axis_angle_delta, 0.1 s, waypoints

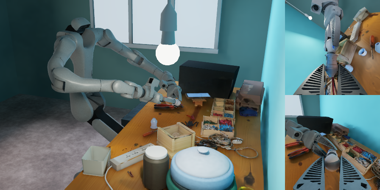R 577 5 187, 41 82 -41, 91 -42 6, 49. L 605 71 155, 47 -87 -13, -53 -16 -84, 40. Camera 1074 -1590 828, -36 87 -34, 92 39 0

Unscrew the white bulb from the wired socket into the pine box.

right position: -0.8 -2.0 0.9; rotation: 0.46 0.57 -0.68 0.5; gripper: 4.9
left position: -0.1 0.1 -0.3; rotation: -0.56 0.07 0.83 0.3; gripper: 3.0
